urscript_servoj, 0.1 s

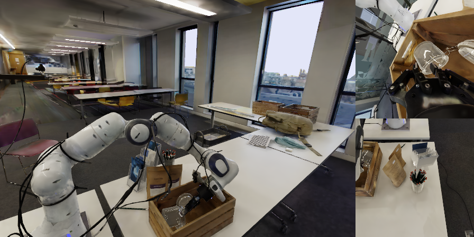R joints -7 59 -20 -72 2 71 38, 439 -215 88, -85 12 -52, 51 49 -71, 44. Camera 35 -720 720, 57 78 -27, 81 -58 2
servoj([-0.1147, 1.0224, -0.3447, -1.2534, 0.0342, 1.2430, 0.6613])
rq_move(126)

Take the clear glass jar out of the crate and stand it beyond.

servoj([-0.1035, 0.9904, -0.3456, -1.3015, 0.0290, 1.2602, 0.6625])
rq_move(127)
